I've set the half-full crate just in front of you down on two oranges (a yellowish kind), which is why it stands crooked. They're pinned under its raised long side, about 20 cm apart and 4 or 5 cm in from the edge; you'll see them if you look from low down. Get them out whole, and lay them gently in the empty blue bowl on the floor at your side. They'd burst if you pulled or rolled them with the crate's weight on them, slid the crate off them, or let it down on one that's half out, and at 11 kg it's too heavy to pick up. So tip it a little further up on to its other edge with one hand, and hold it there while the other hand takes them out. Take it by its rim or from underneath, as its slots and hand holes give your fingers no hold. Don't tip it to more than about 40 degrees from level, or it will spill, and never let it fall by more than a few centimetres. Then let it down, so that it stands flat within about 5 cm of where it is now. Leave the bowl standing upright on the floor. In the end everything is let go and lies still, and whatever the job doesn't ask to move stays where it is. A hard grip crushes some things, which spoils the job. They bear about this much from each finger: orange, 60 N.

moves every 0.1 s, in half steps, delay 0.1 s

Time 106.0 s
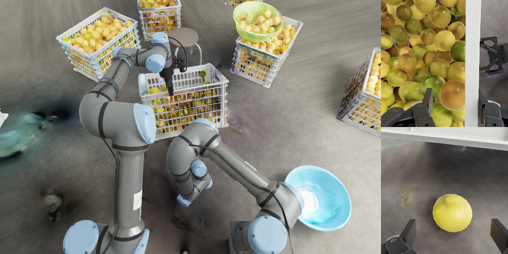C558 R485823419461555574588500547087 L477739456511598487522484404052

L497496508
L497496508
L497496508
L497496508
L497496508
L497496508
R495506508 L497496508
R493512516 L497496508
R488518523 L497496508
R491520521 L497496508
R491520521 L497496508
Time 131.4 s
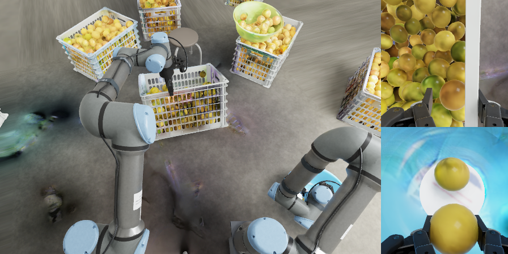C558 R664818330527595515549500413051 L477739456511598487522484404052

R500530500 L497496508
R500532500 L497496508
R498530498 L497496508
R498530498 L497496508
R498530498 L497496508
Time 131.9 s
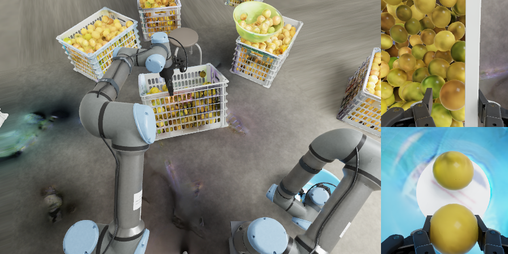C558 R664824330527595515549500413051 L477739456511598487522484404052

R500530500 L497496508
R498530500 L497496508
R500526500 L497496508
R498524498 L497496508
R500514500500500500537 L497496508
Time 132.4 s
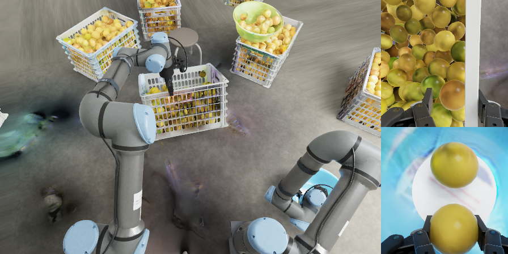C558 R664830330527595515549500413051 L477739456511598487522484404052

R498506498500500500537 L497496508
R498500500500500500537 L497496508
R498500498500500500530 L497496508
R498502498500500500518 L497496508
R498502498500500500506 L497496508
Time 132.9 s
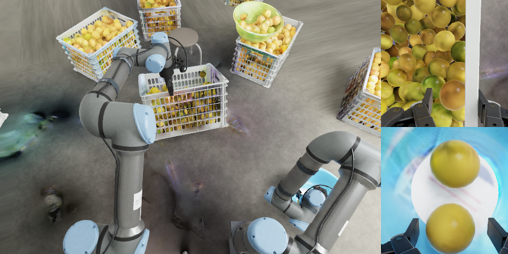C558 R664831330527595516549500413087 L477739456511598487522484404052

L497496508
L497496508
L497496508
L497496508
L497496508
L497496508
L497496508
R500472500 L497496508
R500444500 L497496508
R500400506 L497496508
R499380510 L497496508
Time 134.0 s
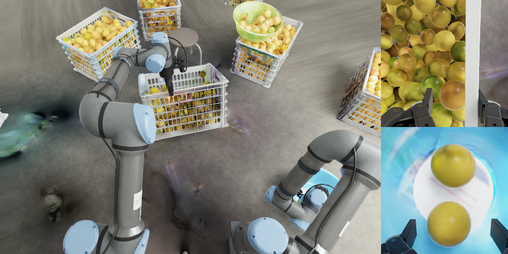C558 R664823329527595515549500413087 L477739456511598487522484404052

R490368527500502502500 L497496508
R483374541500502504500 L497496508
R472384564500504506500 L497496508
R467392572499504508500 L497496508
R461400584499506510462 L497496508
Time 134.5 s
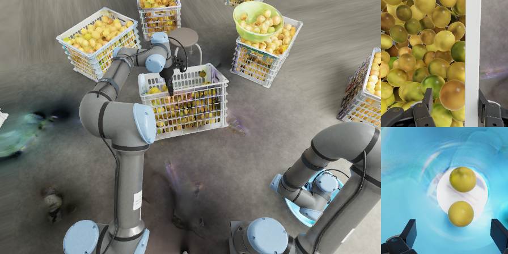C558 R659796339523596514547501412087 L477739456511598487522484404052

R460402586501506510462 L497496508
R460402590501506510463 L497496508
R460402590501506508479 L497496508
R460402590499506508494 L497496508
R458404589499506508500 L497496508
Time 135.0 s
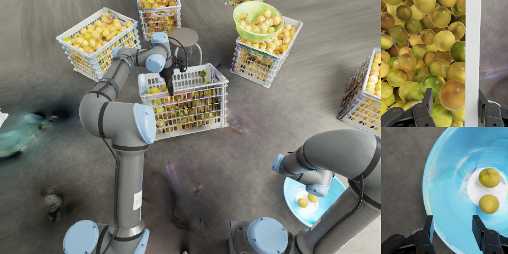C558 R650774358517598513543505410049 L477739456511598487522484404052

R460402590501506510500 L497496508
R460402588501506510500 L497496508
R460402588501506510500 L497496508
R458402587499506510500 L497496508
R458402587499506510500 L497496508
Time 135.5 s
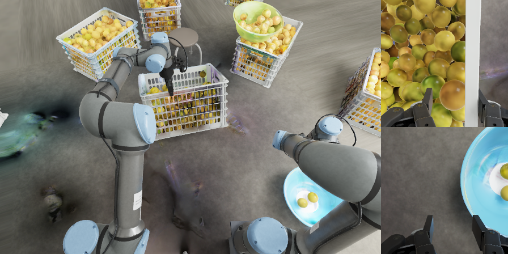C558 R641753378509599512538508408049 L477739456511598487522484404052

R458402587499506510500 L497496508
R465418572501504508500 L497496508
R472434558502504506500 L497496508
R486464529 L497496508
R495482516 L497496508
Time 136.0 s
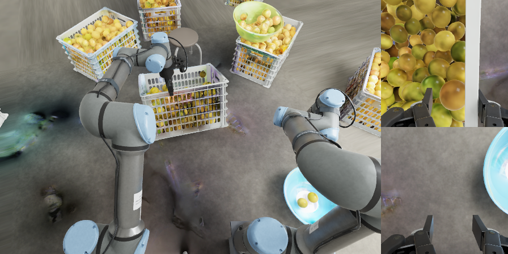C558 R633736393504599512534510406049 L477739456511598487522484404052

L497496508
L497496508
L497496508
L497496508
L497496508
L497496508
R491494519 L497496508
R462488566502502502500 L497496508
R413480631502504506500 L497496508
R358474685501504510500 L497496508
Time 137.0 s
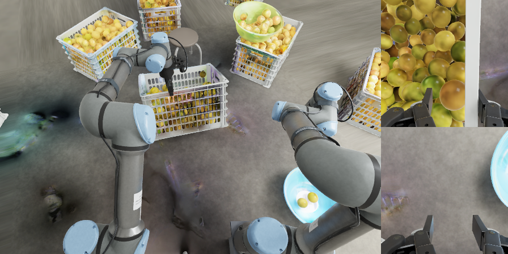C558 R628734403503599513533511406049 L477739456511598487522484404052

R304470718501506512500 L497496508
R356484645501504508500 L497496508
R324486645499506508500 L497496508
R280486646497506510500 L497496508
R299486631499504508500 L497496508
